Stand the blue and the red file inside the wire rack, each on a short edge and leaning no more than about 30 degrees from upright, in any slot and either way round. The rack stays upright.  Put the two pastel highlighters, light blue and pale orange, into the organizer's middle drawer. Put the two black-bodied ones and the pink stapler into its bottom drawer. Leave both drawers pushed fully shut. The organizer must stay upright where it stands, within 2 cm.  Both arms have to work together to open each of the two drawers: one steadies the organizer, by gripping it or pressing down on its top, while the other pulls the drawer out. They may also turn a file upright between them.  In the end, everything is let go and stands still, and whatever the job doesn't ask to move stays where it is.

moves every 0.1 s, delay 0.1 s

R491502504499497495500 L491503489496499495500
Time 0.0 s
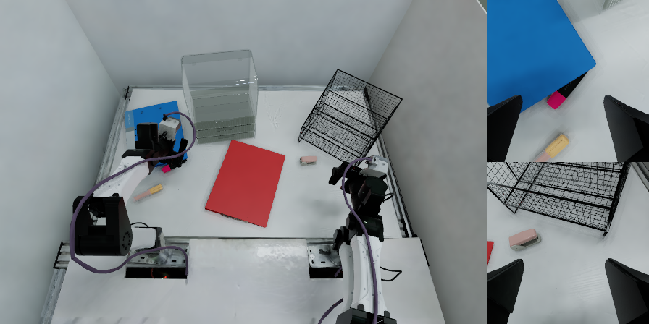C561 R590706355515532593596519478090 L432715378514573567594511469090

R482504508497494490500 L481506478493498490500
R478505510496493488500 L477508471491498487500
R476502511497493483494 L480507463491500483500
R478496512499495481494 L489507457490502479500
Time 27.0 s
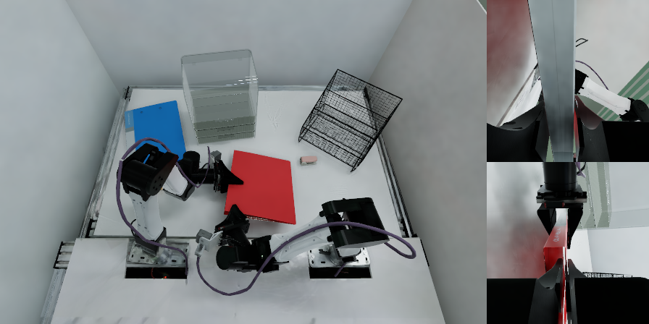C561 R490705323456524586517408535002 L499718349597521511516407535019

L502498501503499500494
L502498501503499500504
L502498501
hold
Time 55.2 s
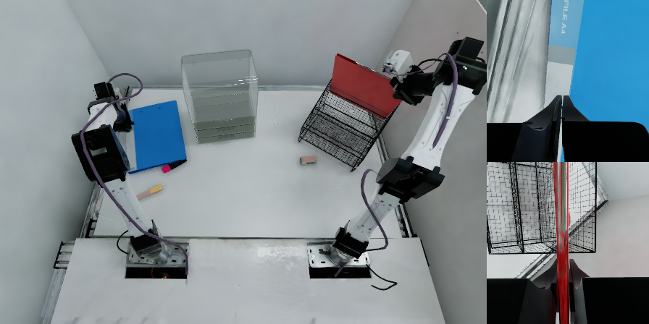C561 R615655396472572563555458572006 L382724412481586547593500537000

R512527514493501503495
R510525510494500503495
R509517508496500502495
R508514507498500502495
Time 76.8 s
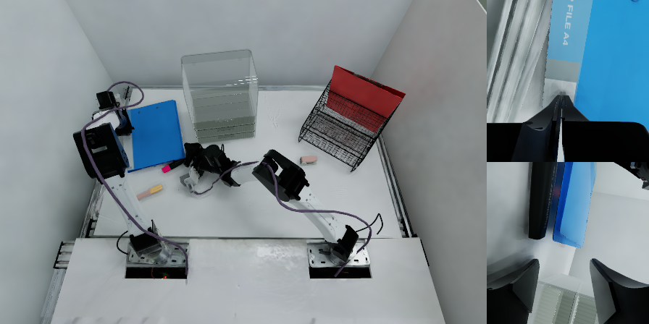C561 R442732391413530540472405511056 L377734415478584551593501538000

R499500500 L508510490495501497500
R497501501 L509510490494501497500
R497501501 L509510490494501497500
R497501501 L509510490495500497500
R498502501 L509510490495500497500
R499504500 L509510490495500497500
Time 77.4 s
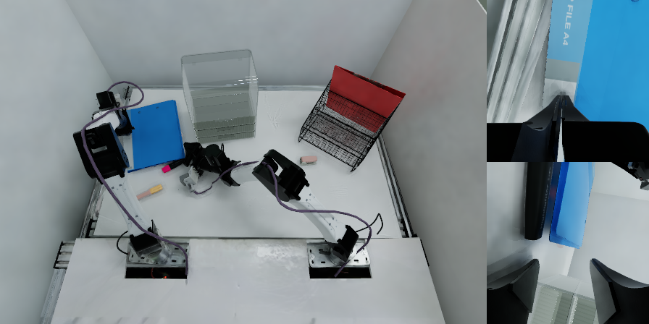C561 R442731391413529540472404510056 L377734415478584551593501538000

R499504500 L508510490495500497500
R500504500 L508510490495500497500
R500503500 L509510490495501497500
L509509490495501497500
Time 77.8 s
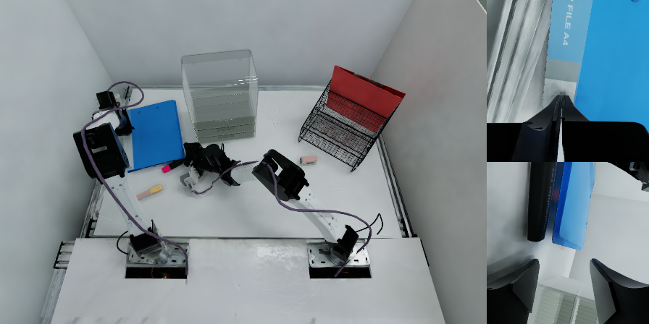C561 R442732391413530538472405511056 L377734415478584551593501538000

L508510490495500497500
L508510490495500497500
L508510490495500497500
R497501501 L509510490494500497500
R495504502 L509510490495501497500
R492505504 L508510490495500497500
R491508503 L509510490495500497500
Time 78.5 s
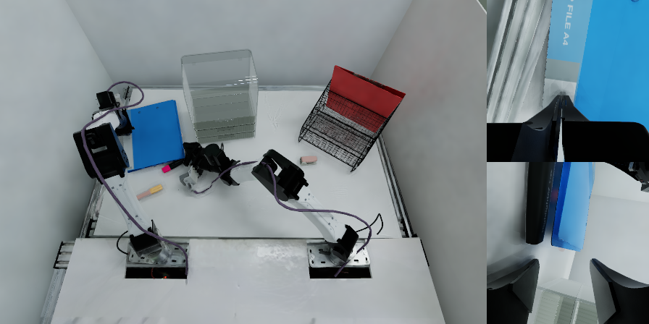C561 R440732392412529538473404511056 L377734415478584551593501538000

R489507503 L508509490495500497500
R489505503 L508509490495501497500
R489506504 L508510490495500497500
R489506504 L509510490495500497500
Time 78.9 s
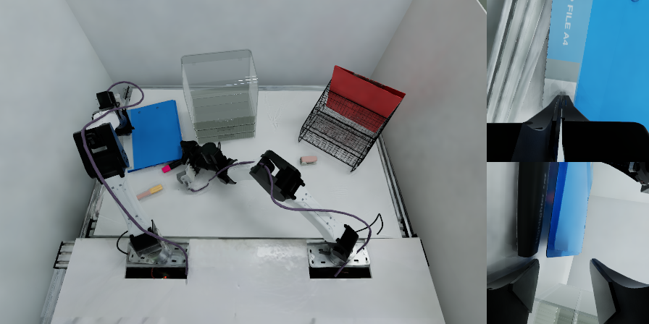C561 R437732395412528538474404510055 L377734415478584551593501538000

R488506504 L508510490495500497500
R487506504 L508510490494500497500
R487506503 L508510490495500497500
R485506502 L508509490495501497500
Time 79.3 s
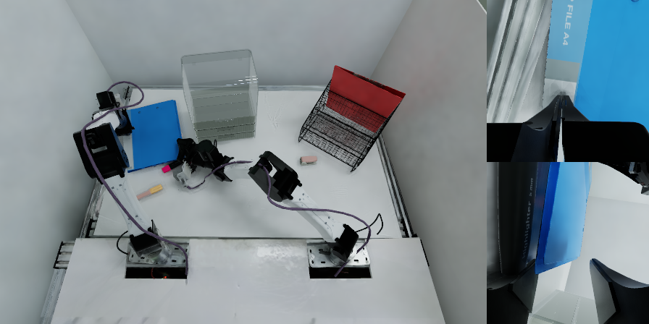C561 R433732398412527538475404510055 L377734415478584551593501538000

R485506501 L508510490495500497500
R484505500 L509510490495500497500
R488506497 L509510490495500497500
R488504496 L509510490495501497500
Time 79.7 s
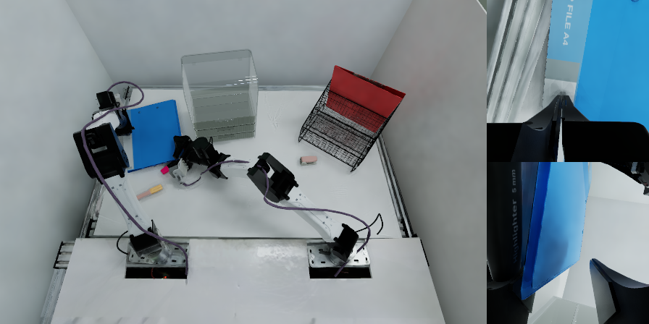C561 R430732401412528539474404511055 L377734415478583551593501538000

R488503494 L508510490495501497500
R486501495 L509509490495501497500
R488501493 L508509490495500497500
R488500492 L508509490495500497500
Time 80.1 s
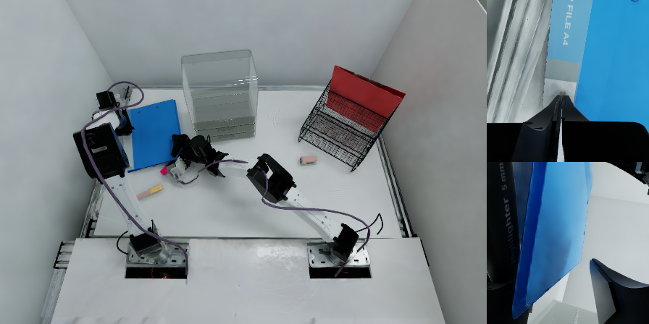C561 R428732402413529540473404512055 L377734415478583551593501538000

R487499491 L508509490495500497500
R485497492 L508510490495500497500
R486497491 L509509490495500497500
R489497490 L509509490495500497500
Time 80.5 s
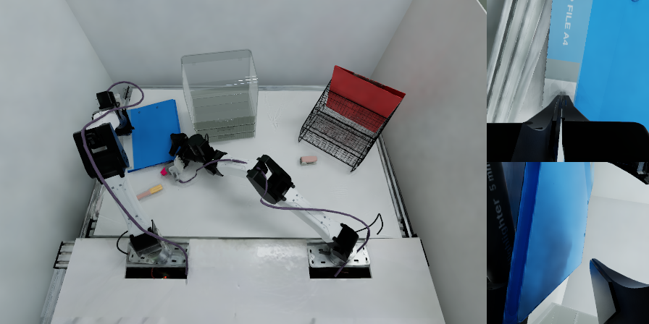C561 R426732403413530540473405512055 L377734415478583551593501538000

R491498488 L509510490495500497500
R491497488 L509510490494501497500
R491497489 L509510490494500497500
R491497489 L509510490494500497500
R492497490 L509509490495500497500
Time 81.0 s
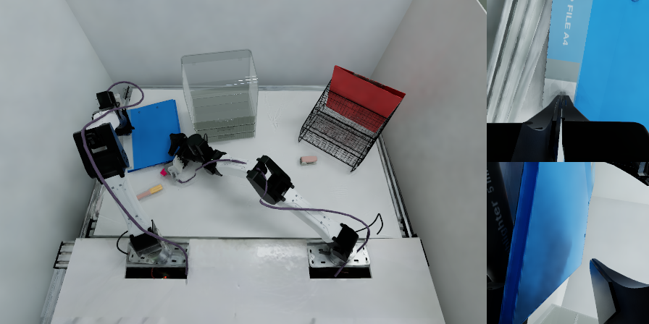C561 R426733403414531540472405513055 L377734415478583551593501538000

R493497491 L509510490495501497500
R494497494 L509510490494501497500
R497497497 L509510490494501497500
R499497500 L509510490494500497500
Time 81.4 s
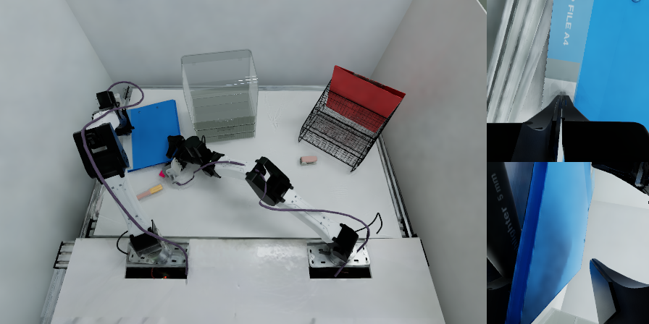C561 R424733400413531539472405512056 L377734415478583551593501538000

R501497502 L509510490494500496500
R502497504 L509510489494501496500
R503497505 L509510489494501496500
R503497505 L509510490494501497500
